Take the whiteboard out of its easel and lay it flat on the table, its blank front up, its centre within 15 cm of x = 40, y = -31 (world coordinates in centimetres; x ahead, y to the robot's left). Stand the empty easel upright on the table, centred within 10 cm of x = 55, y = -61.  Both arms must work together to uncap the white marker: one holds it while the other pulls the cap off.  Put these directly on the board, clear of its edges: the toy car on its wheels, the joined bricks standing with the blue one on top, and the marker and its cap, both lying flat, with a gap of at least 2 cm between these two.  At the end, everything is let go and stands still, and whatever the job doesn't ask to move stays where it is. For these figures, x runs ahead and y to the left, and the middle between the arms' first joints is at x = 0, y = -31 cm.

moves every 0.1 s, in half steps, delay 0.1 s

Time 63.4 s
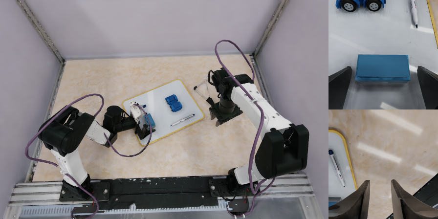C560 R553688341515599506544499410033 L480711354587529541543499410094

L494442509510500494500
L479428501510498494500
L467420490507500496500
L448426467
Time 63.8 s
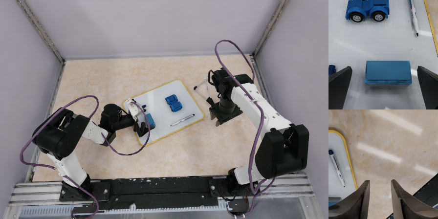C560 R553688341515599506544499410033 L479704356587523543544502410094

L436438451493502504500
L427444420488502507500
L424446397485504509500
L433470387479504511500
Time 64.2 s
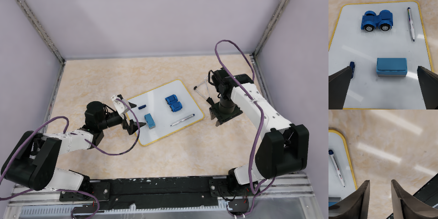C560 R553688341515599506544499410033 L469688351587519546546506411094

L441494389472506512500
L464528419469506511500
L481550444467506510500
L495554464471504509500
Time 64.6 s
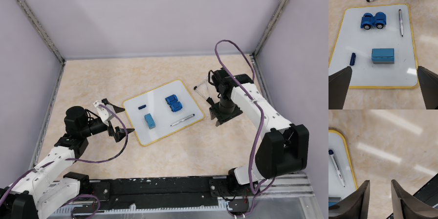C560 R553688341515599506544499410033 L460678340587520546545507411094

L498544475478504507500
L498530481486502505500
L499524485489502503500
L499520487491502504500
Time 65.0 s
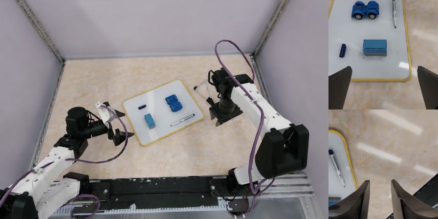C560 R553688341515599506544499410033 L460682337587525543544500410094

L500512492495502503500
L501506496
hold
hold
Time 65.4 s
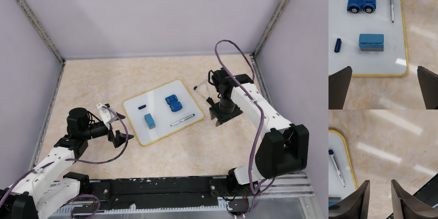C560 R553688341515599506544499410033 L460685336587528542544498410094

hold
hold
hold
hold
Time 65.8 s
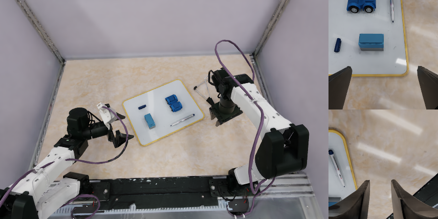C560 R553688341515599506544499410033 L460685336587528542544498410094

hold
hold
hold
hold
